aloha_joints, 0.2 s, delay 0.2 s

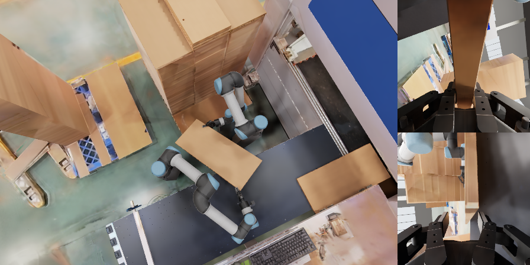R joints -281 -25 39 -35 -62 -80, 414 50 86, -94 4 -33, 33 0 -94, 44. L joints 123 -21 137 -104 11 97, -226 59 -144, -13 -99 -4, -32 0 95, 17. Camera 196 -194 1941, -18 8 -98, 42 91 0
[2.144, -0.373, 2.395, -1.812, 0.199, 1.689, 0.20, -4.898, -0.445, 0.673, -0.608, -1.078, -1.395, 0.52]

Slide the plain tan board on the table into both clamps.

[2.144, -0.373, 2.395, -1.812, 0.199, 1.689, 0.00, -4.925, -0.495, 0.727, -0.608, -1.102, -1.407, 0.52]
